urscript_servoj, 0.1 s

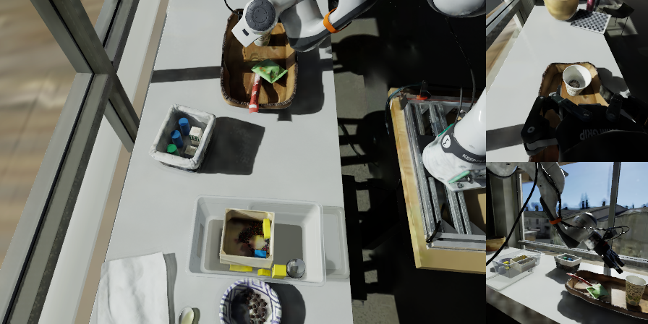R joints -9 32 -21 -107 -66 143 -61, 565 -428 166, 0 -77 -64, -100 0 0, 88. Camera 560 485 904, 3 -46 -89, -100 -7 0
servoj([-0.1539, 0.5581, -0.3662, -1.8759, -1.1531, 2.4943, -1.0653])
rq_move(2)

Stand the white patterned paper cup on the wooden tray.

servoj([-0.1557, 0.5615, -0.3652, -1.8653, -1.1365, 2.4884, -1.0873])
rq_move(0)
